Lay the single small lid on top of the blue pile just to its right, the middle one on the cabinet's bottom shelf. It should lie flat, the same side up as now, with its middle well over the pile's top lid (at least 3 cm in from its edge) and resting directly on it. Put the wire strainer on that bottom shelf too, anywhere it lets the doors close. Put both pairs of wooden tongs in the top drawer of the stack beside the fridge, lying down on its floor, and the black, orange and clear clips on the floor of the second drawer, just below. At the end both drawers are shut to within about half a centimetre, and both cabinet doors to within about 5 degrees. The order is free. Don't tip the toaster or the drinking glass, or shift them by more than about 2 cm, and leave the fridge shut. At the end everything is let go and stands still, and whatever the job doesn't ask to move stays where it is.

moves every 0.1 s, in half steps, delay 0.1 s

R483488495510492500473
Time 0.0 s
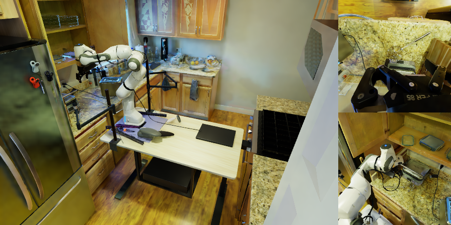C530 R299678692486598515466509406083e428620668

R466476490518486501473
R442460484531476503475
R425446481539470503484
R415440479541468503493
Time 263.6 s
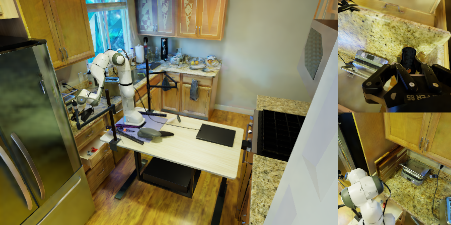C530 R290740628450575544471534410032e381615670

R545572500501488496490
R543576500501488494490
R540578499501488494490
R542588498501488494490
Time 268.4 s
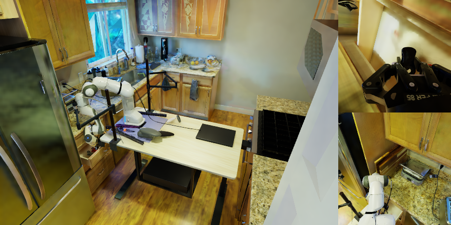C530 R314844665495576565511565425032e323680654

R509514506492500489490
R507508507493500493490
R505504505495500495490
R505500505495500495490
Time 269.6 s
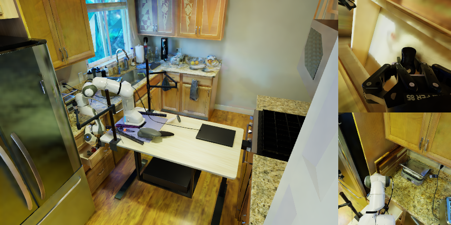C530 R316847666499579562513561422032e322682657

R496492499
R496492499
R496494501
R498496500
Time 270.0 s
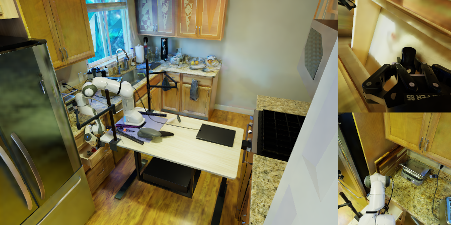C530 R315846666499579562513561422032e322681657

hold
hold
hold
hold
R500500500500500500514
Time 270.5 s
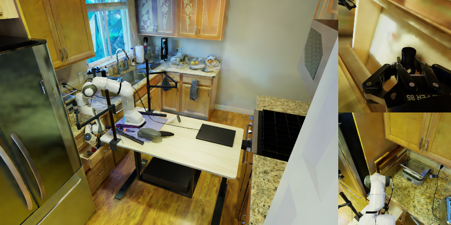C530 R315846666499579562513561422032e322681657

R500500500500500500510
R500500500500500500510
R500500500500500500506
hold
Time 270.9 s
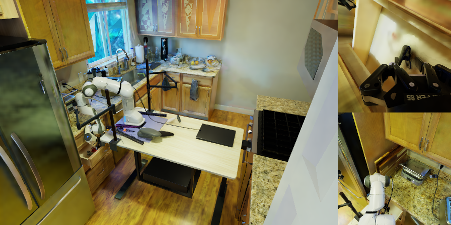C530 R315846666499579562514561422042e322681657

hold
hold
hold
hold
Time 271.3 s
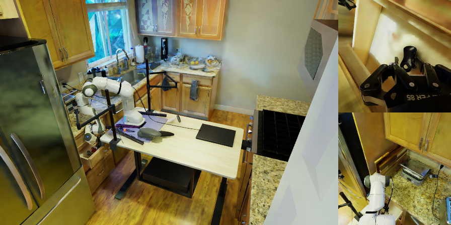C530 R315846666499579562514561422043e322681657

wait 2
R492472489511500502500
R484442480521500506500
R468422459526496511500
R458414436525492516500
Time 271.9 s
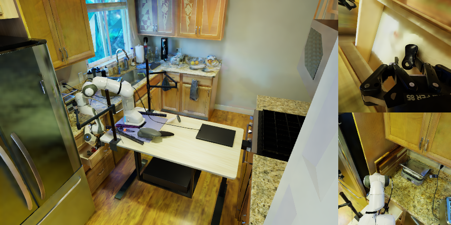C530 R314843665497576565513565425043e323679655

R449432422518486519500
R445452421510484521500
R449472434506488519500
R450484436502488520500
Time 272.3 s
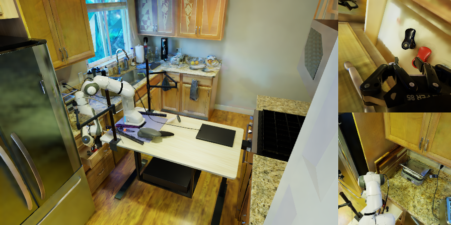C530 R306833654484571569513570430043e328674647

R444488435500488522500
R444488439500488520500
R451480432498490521500
R456474427498492521500
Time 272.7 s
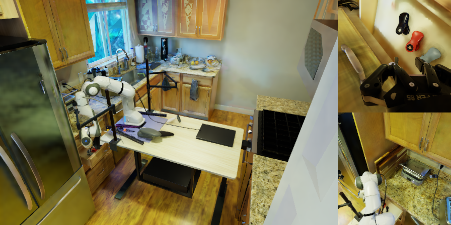C530 R299831644473571565511570429043e331673642

R465470429498494521500
R484454422493502519500
R503438414491510518500
R532428417488522512500
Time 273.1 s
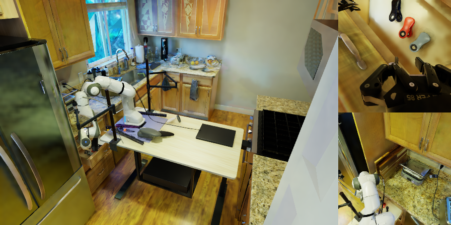C530 R295827634465570562509568427043e334672639

R557420423485530509500
R579436441489534504487
R592452457490536502487
R585470475494532501489
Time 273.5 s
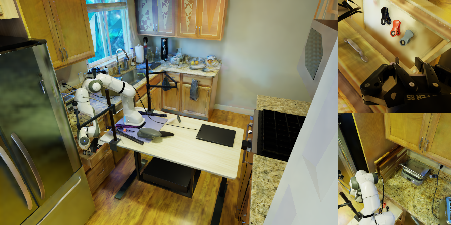C530 R302817618468575558496561421036e338665638

R586488482496530499500
R581498487498528498500
R576502490500526498500
R558502494502520498500
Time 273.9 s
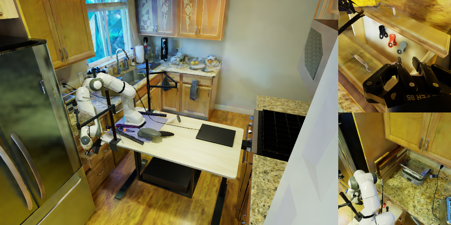C530 R313816614475577558487557419029e340662637

R550504495502518498500
R544506498502516498500
R540508499504516497500
R538510499504514497500
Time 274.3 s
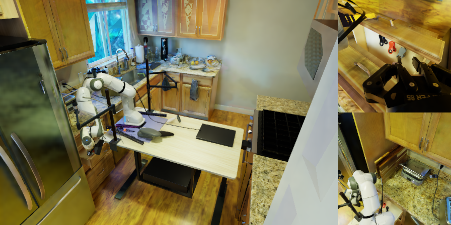C530 R319816612479578558482556419029e340662636

R536512498504512497500
R534512498504512497500e488520500
R534512498504512497500e488522500
R532512498504512497500
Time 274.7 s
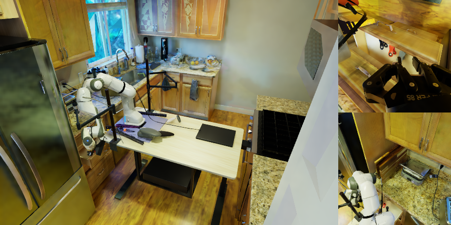C530 R323817612480579559480555419029e341662635

R529512501503512495500
R521510502503512495500
R517508503503510495500
R513506504503510495500
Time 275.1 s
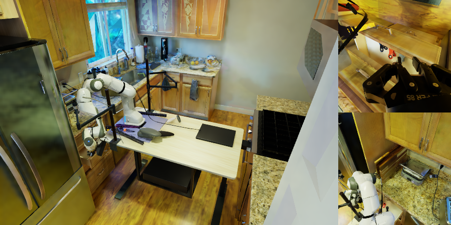C530 R325817611481579559479555419029e341663635

R513506504503510495500
R513506504503510495500
R513506504503510495500
R511506502504508497500
R504506499
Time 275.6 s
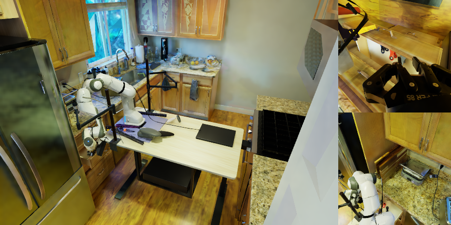C530 R326817612483579559478555420029e340663636

R501504496
R499504496
hold
hold
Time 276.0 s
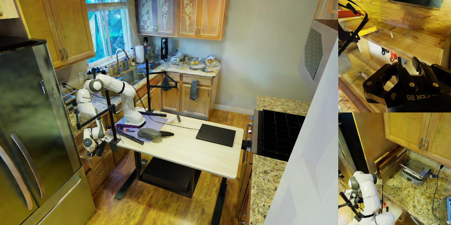C530 R327818612485578561476557421029e339665636

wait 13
R498496502
R498496502
R499524504500502500500
R501552508502506502500
R506578509502510502500
R509602504500512500500
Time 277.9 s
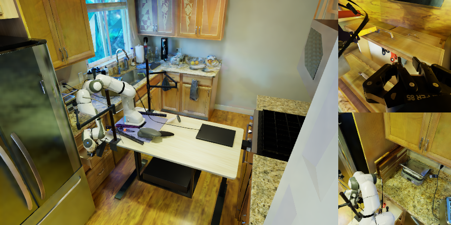C530 R327820613485577562475557422029e339667635

R503598504500508500500
R494586503500506498500
R480564504500502498500
R472546503500498498500
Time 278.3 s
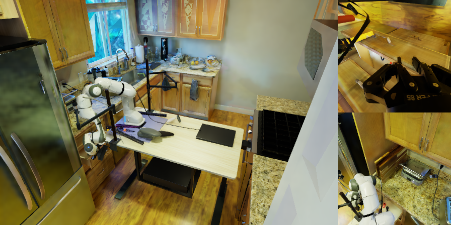C530 R328829615487576564472559425029e338675632

R467532506498494500500
R461526509498490500500
R446524518496486501500
R433524524492484503500
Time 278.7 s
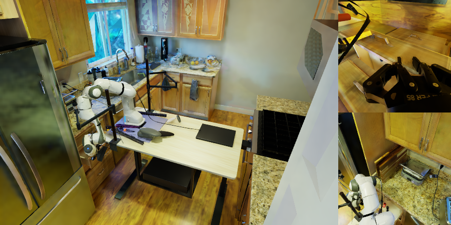C530 R325832617487575565471559425029e337678632

R419524533489480506500
R410522541487476506500
R407516547485476509500
R408508551486480513500
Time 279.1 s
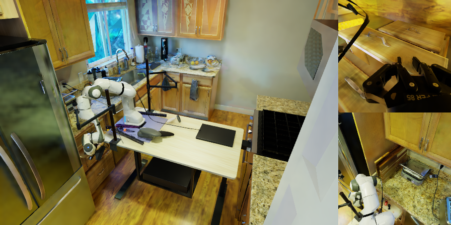C530 R316835620479576561475556421030e336678633

R410502553487484517500
R416500552487486519500
R421500555489488518500
R425500556491488520500
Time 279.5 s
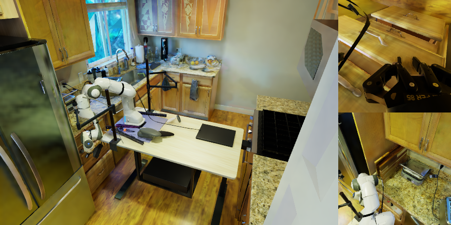C530 R303835626467577555476549416030e335676636

R449500544492492514500
R453500541494494513500
R459500534494494511500
R461502531494494511500
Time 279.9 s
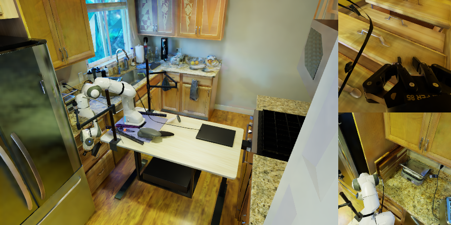C530 R293835632458575552474545415030e334676637

R470502526496494509500
R474502527497496509500
R476504525497496507500
R480504522497496507500
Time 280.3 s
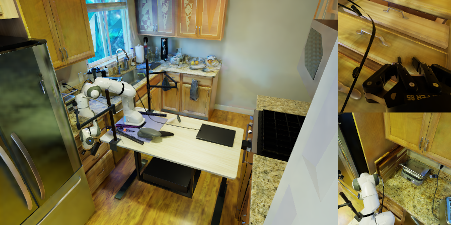C530 R289835635454573551473543414030e334676637

R480506522497494507500
R478506522497494507500
R472506525499494506500e488506512
R467506530499496506500e486506515
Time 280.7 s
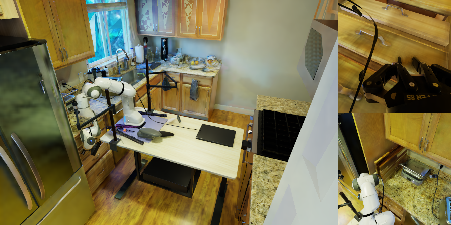C530 R288835635451572549472540413030e334676637

R465506531
R465504531
R465504531
R465504531
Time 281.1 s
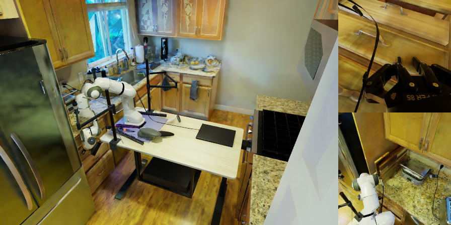C530 R288835635450572548471539413030e334676637

R465504531
R465504531
R465504531
R465504531
R465504531
R488500510500500500500
R508496490498506500500
R512496488498506500500
R527482469495512497530
R542472450493516493530
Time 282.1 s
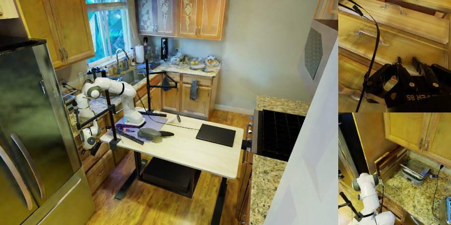C530 R288834634450571549469538413031e335675636

R546470449492516491528
R539438446491516485519
R530410452488516480510
R532380466487510474525
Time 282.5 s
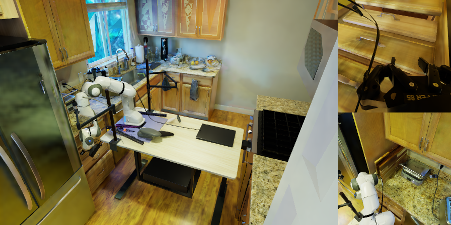C530 R292830626454574550463535414057e336672636

R535358481487504472523
R546348498484498470523
R556348508484494470518
R563348513483490471509
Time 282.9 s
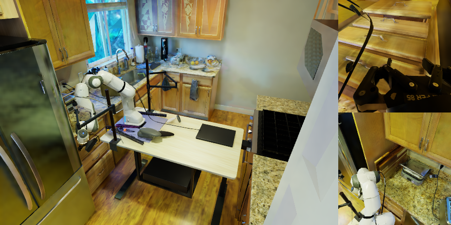C530 R294812619464580547461533414073e338657643

R568350514483486471500
R564360515485486474500
R560368516486486476500
R543410515489488484500
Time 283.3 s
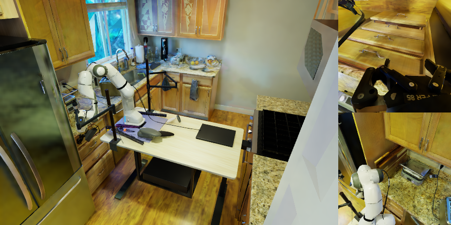C530 R302789619474588540468531410083e348637656

R529448513492490489500
R518480511495492493500
R515500505495494493500
R512506500495496493500
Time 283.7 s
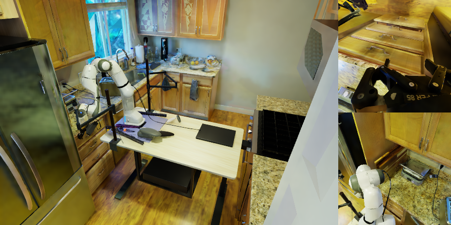C530 R305779621475589537471530409083e356628661

R508504497495496493500
R504502497497496494500
hold
hold
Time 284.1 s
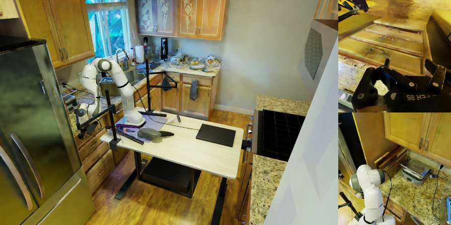C530 R306780621477591535474529408083e355628662

hold
hold
hold
hold
